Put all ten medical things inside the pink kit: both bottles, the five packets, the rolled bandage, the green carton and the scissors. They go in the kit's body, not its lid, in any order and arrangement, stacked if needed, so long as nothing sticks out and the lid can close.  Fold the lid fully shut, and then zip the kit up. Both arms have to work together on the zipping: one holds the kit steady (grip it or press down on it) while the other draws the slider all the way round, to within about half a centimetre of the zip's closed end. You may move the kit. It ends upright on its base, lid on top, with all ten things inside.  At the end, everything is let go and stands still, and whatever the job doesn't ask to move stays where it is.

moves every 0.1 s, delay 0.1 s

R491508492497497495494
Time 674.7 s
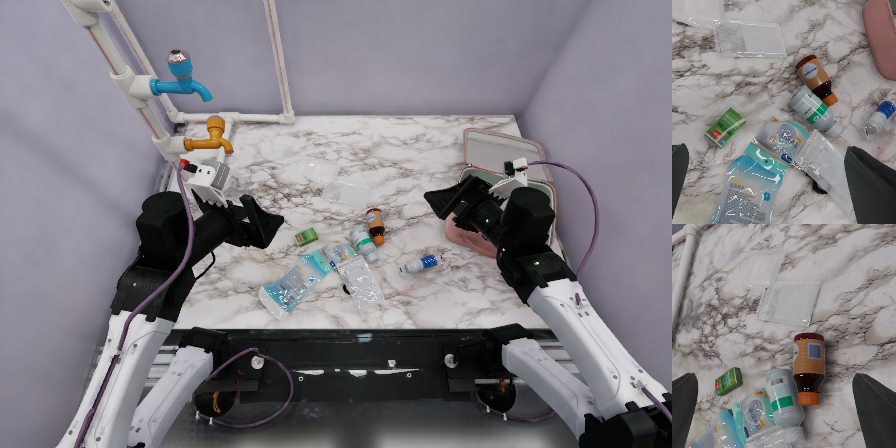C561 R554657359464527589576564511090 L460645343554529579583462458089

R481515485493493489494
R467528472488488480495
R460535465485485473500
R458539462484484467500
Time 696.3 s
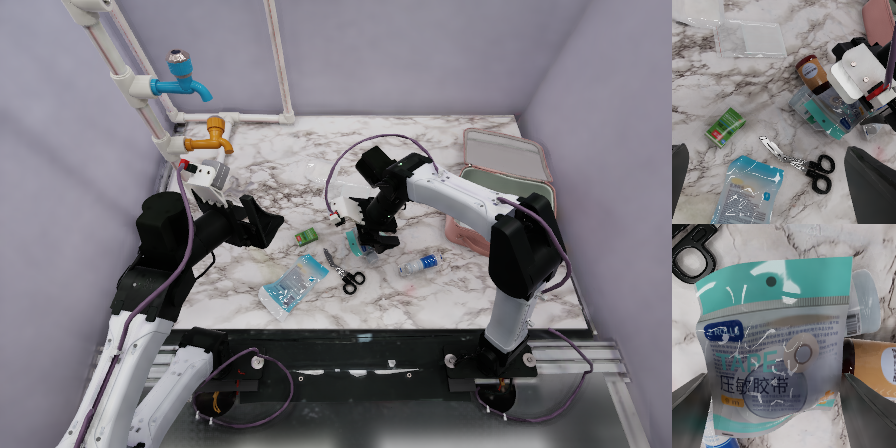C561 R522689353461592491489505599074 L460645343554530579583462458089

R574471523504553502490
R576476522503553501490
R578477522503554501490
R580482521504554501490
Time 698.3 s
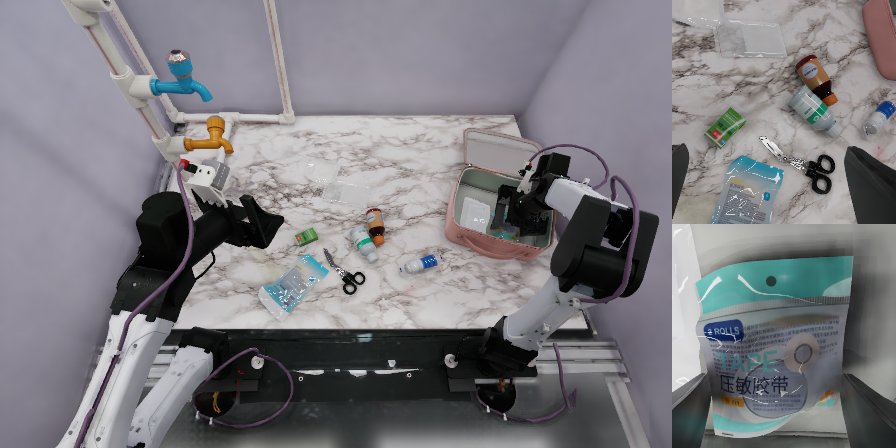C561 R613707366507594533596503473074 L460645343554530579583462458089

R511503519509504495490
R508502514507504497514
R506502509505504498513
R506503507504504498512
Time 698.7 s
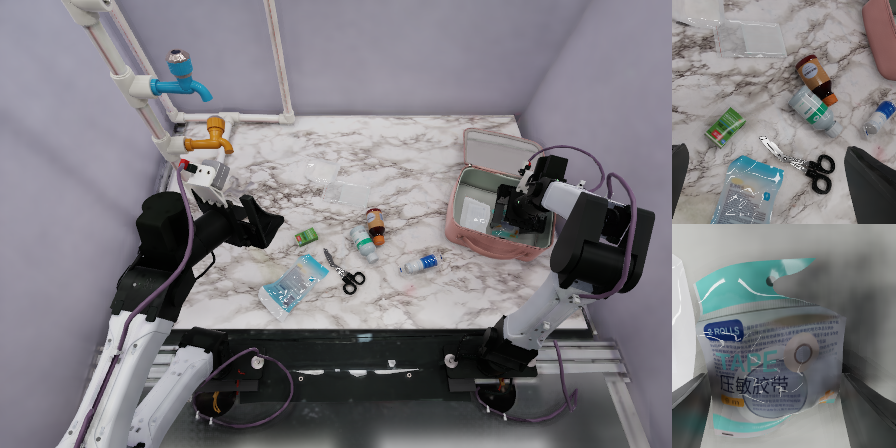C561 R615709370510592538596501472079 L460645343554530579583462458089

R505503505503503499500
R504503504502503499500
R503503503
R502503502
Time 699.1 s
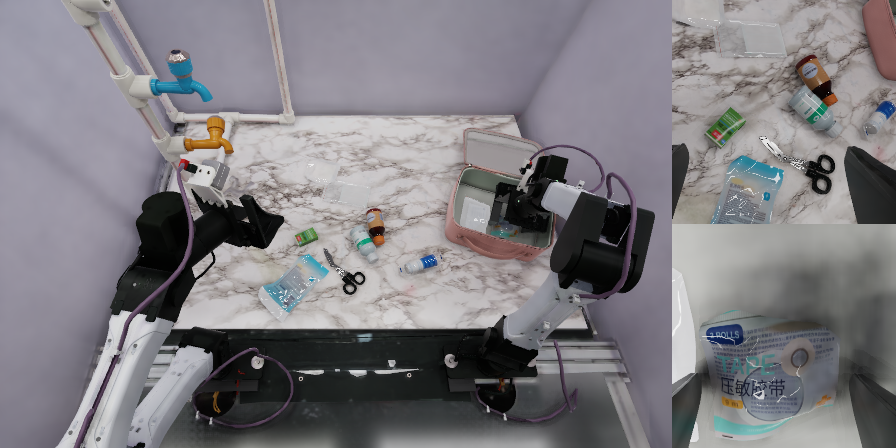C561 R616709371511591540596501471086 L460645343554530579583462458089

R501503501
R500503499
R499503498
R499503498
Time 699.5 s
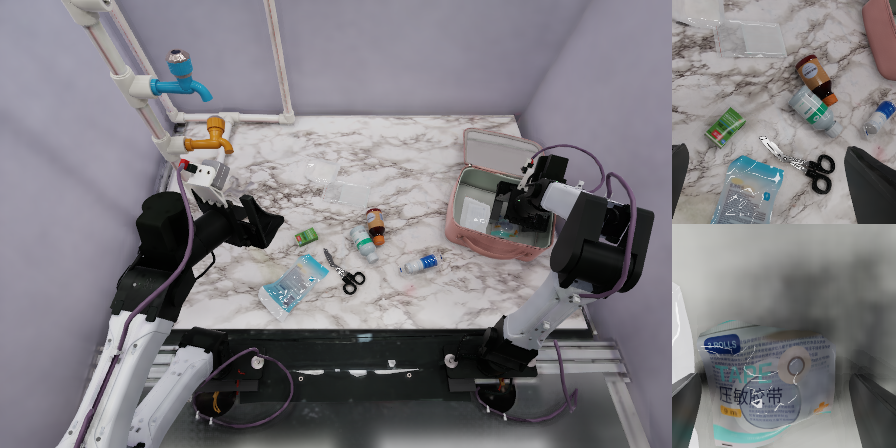C561 R616709372513590541595501469086 L460645343554530579583462458089

R499503497
R499503497
R499502497
R498503497
R498502498
R498503497
R499502497
R499502497
R499502497
R498486497 L488502493497499505500
R499470497 L476505487495497509500
R498446497 L461506478492496515500
R499422498 L454504470491496519500
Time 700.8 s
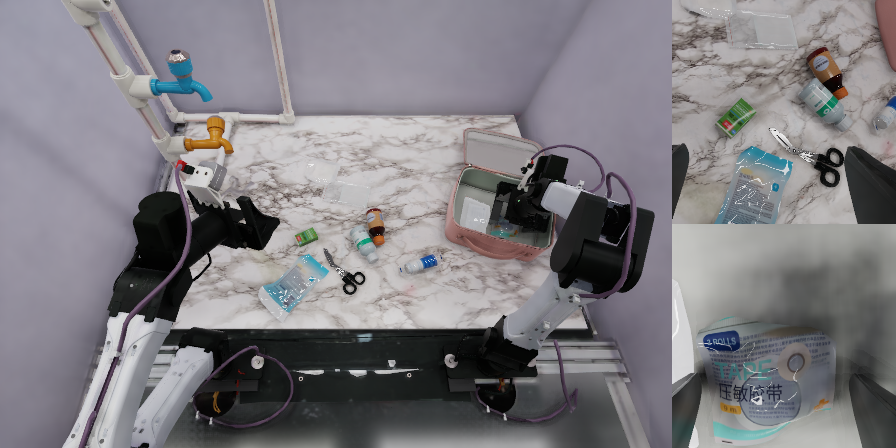C561 R616709371512591539595501469086 L456646342549534580586465462089

R489408500504493499500 L452505464489498522500
R477403496506487498500 L454510460487500523500
R450427483505474498500 L455514458485501523500
R427452475502462499500 L457517458484502522500
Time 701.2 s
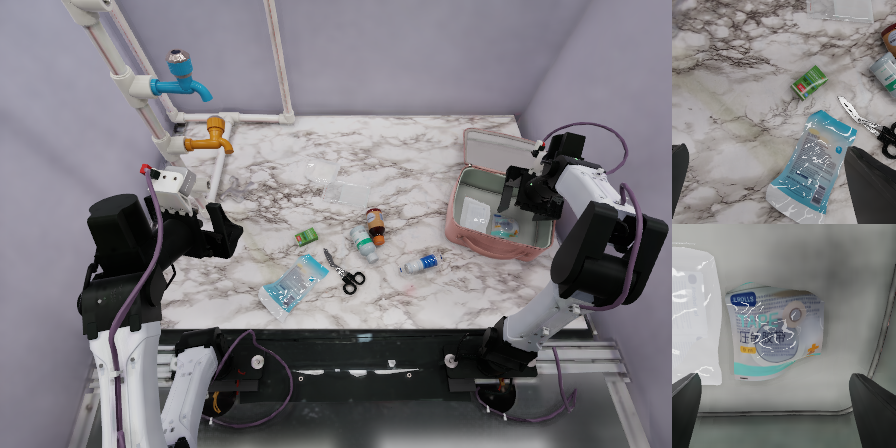C561 R614690371511592539596500472086 L438644335530547583595482476089

R413472471501454500500 L467516463485505518500
R410482467501451500500 L477514468487507514500
R413485469502451500500 L495509478491510508500
R415483471504451501500 L505505487495510503500
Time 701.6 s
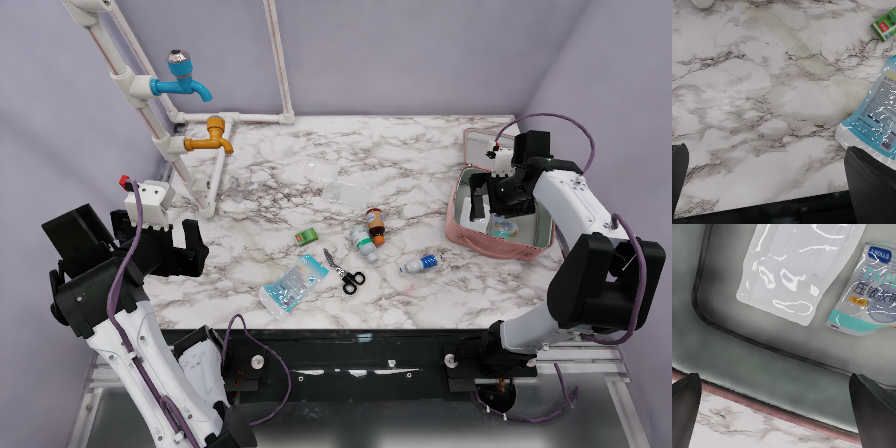C561 R589686363494593537599501514086 L423648326514562577599498484089

R416484473505451501500 L510501493498509500500
R416486473505451502500 L509499496499506498500
R416489472505451502500 L509497498500505498500
R417489472505452503500 L508497499500504497500
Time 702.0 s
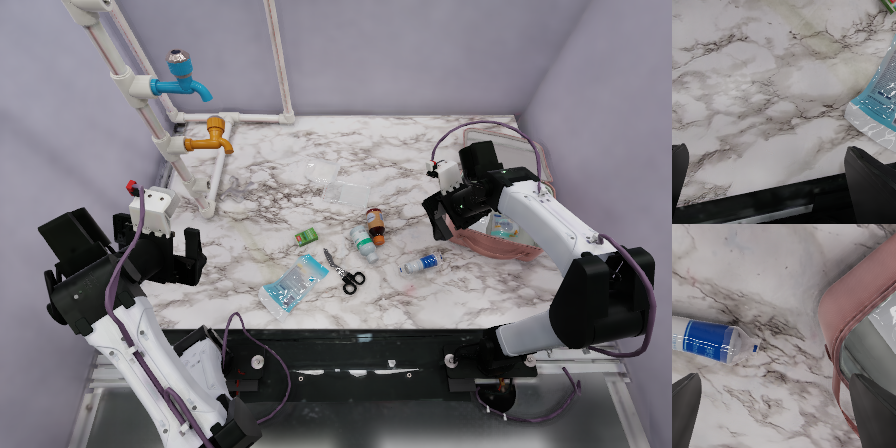C561 R562686356477593530581501558086 L423649324515565574598502478089

R417491473505452504500 L507497499500503497500
R417493474504452504500 L505499499500502497500
R415494477504452504500 L503500500
R412489482505452506500
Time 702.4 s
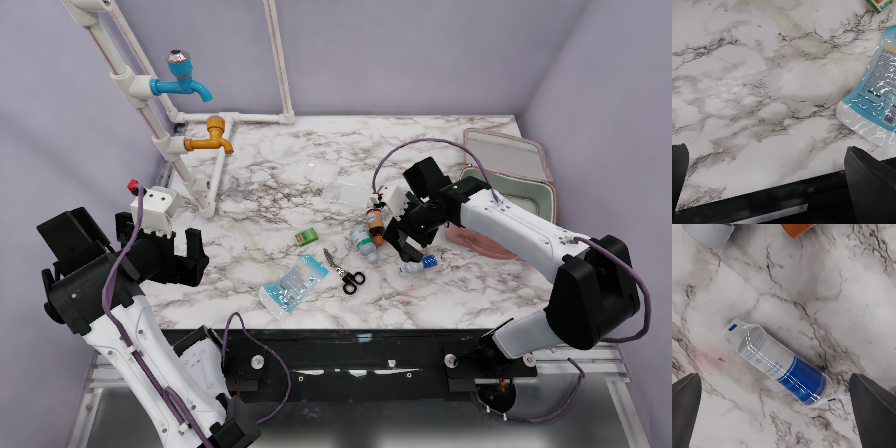C561 R538690346467593514545503589086 L425648323519565574597500475089

R409485483506452508500
R409484481505452508500
R411485478503451507500
R413486475502451507500
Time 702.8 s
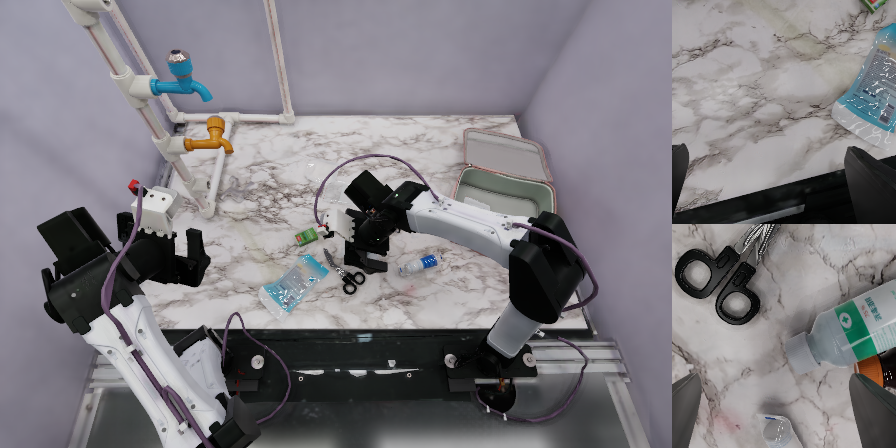C561 R511692340463593498501502600086 L425648323520565574597499474089

R415486473501451506500
R418486470500450505500
R426495470500453505500
R437505470499457504500
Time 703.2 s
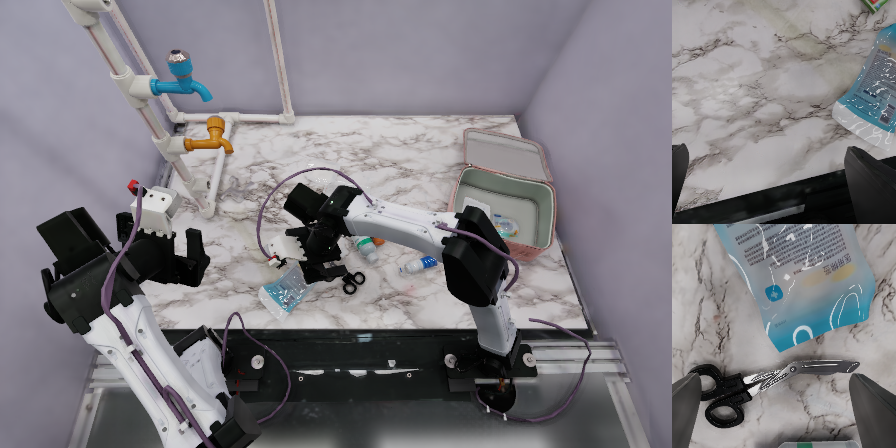C561 R482695335465592483457501590086 L425648323520565574597499475089

R465514476498469502500
R484517484498480502500
R497503490498489503500
R497488494499493505500
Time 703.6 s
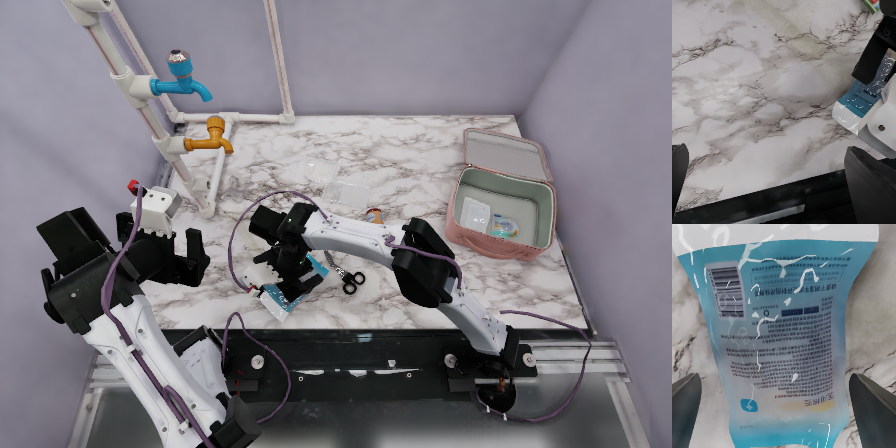C561 R470706329474593473434503575086 L425648323520565574597499475089

R493481497499495507500
R492479498499496507500
R492479498499496507500
R493479498499497507500
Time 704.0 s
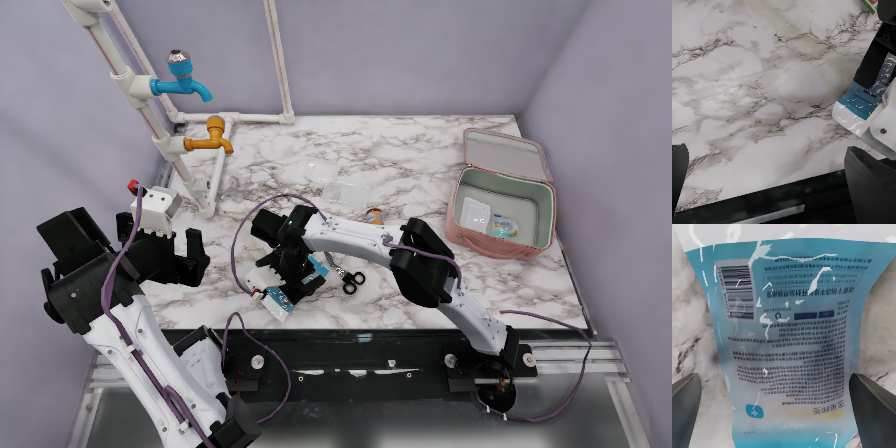C561 R471708329475593472432504573086 L425648323520565574597499475089

R493480498499497506500
R494480499500498505500
R495481500500499504500
R496482501501500504500
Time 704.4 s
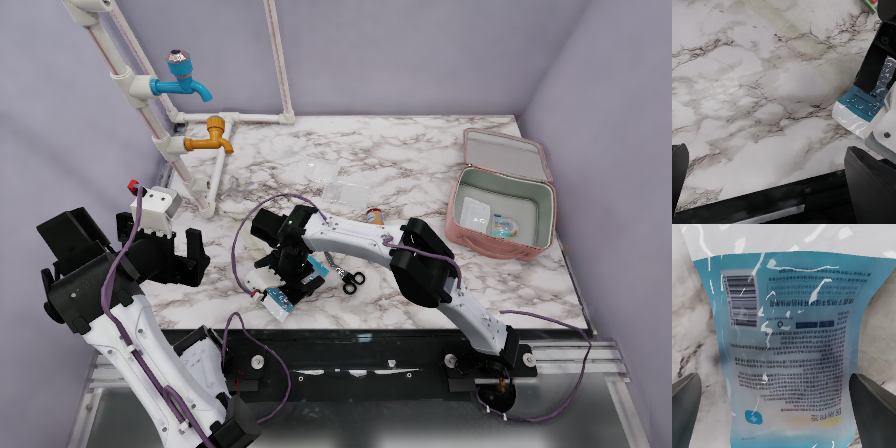C561 R470707328473591470430503571086 L425648323520565574597499475089

R498485502
R500490500
R501497500
R502504499
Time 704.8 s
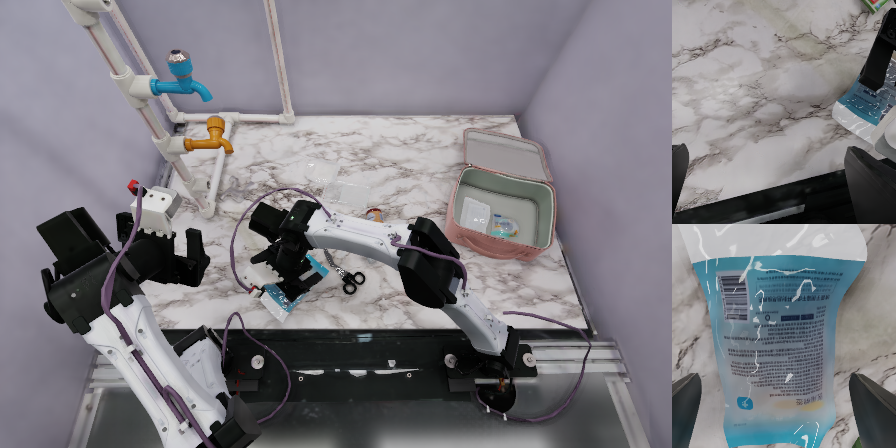C561 R468701328468590471429498571086 L425648323520565574597499475089

R503507500
R502507500
R502507500
R502507500
R502506500
R502506500
R502506499
R502506499
R502517501500497498500
R503527502500494498500
R503532502500494498500
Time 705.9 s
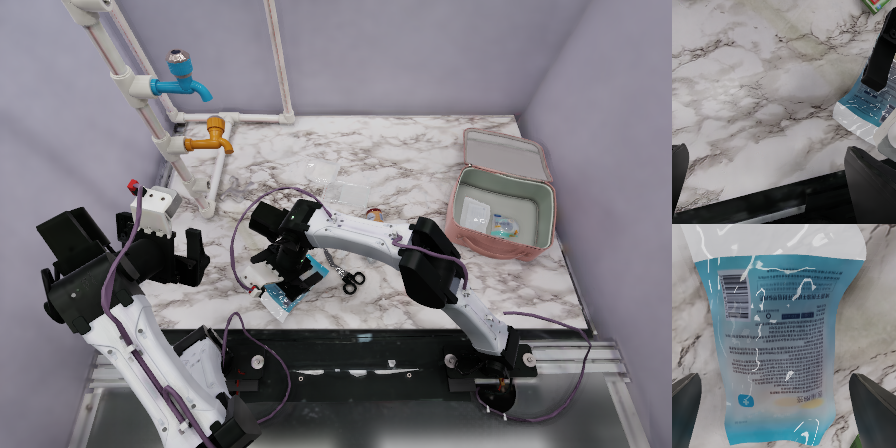C561 R468701328469590471429498570086 L425648324520564574597499475089

R503534501499495498500
R500528502500497500500
R497522503
R496516503
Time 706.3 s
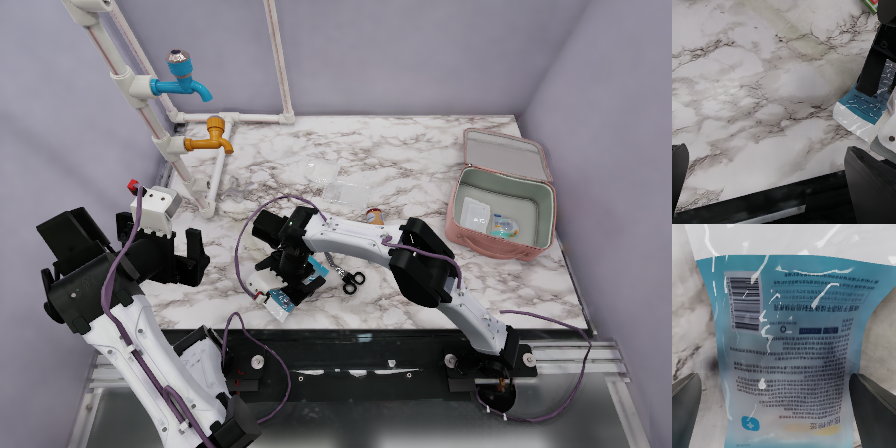C561 R470709328473591468427502568086 L425648324520564574597499475089

R496514503
R498514502
R499514502
R500514501500499500467
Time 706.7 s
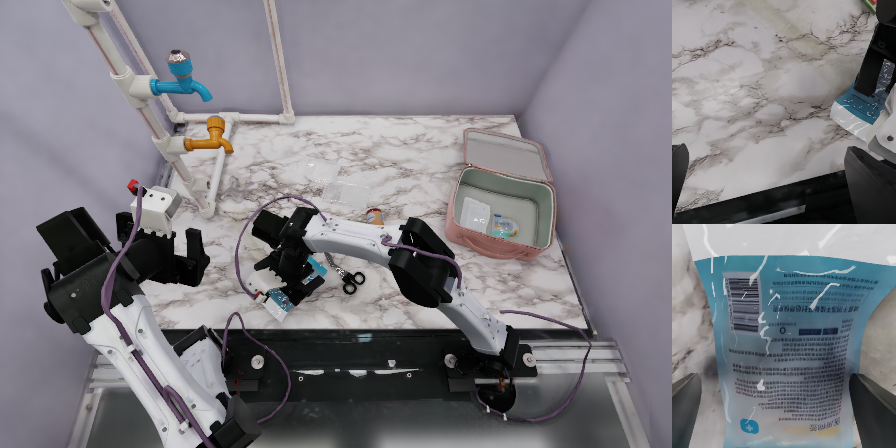C561 R469709328472591469427500568086 L425648324520564574597499475089

R500514501500499500467
R502512500499499499475
R503512500500499498495
R503511500
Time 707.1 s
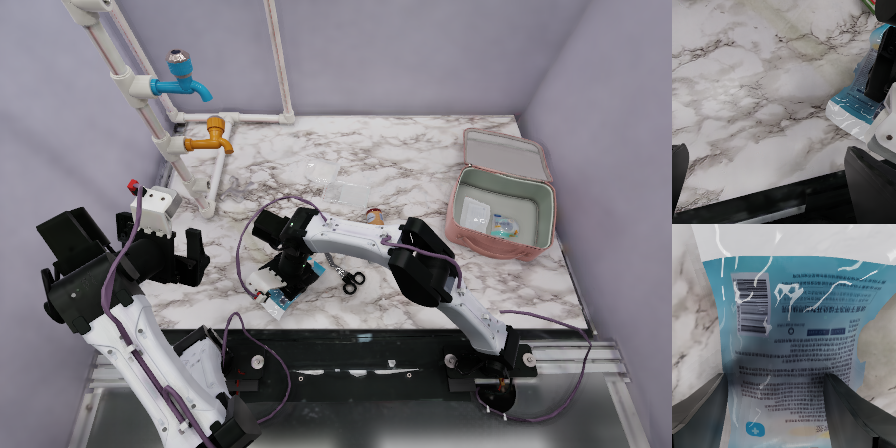C561 R468710328470590469426499568055 L425648324520564574597499475089

R503511500
R503511501
R503511501
R503511501
R503511501
R503511501
R503498501
R503486500
R503468500
R502451501
R501446501
R503449500
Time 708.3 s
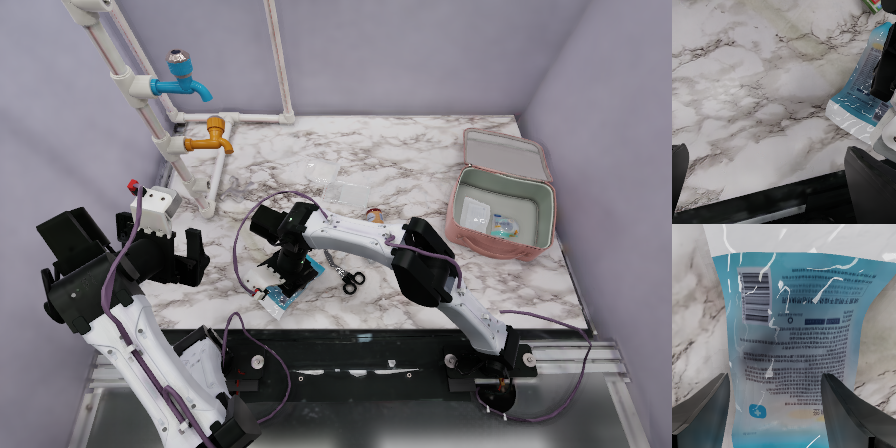C561 R468703329470590469426499567053 L425648324520564574597499475089

R508467498
R509479497500500496500
R508487498
R505489499
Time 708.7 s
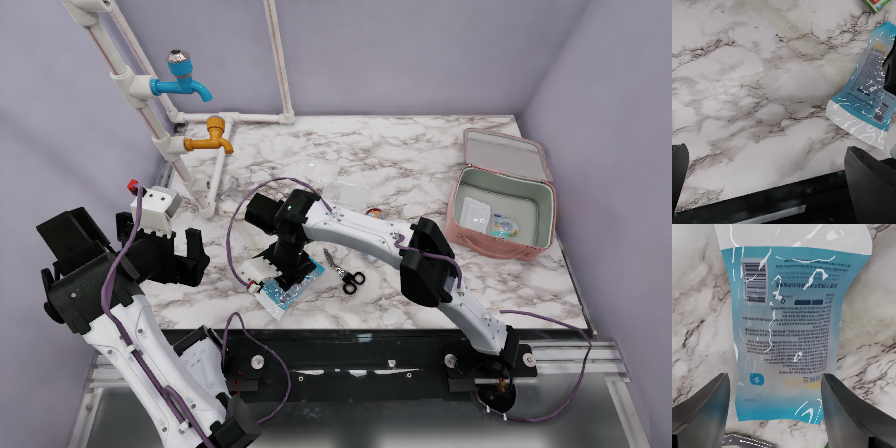C561 R468695329471590468426500567053 L425648324520564574597499475089

R503490501
R501490501
R500491502
R500493502
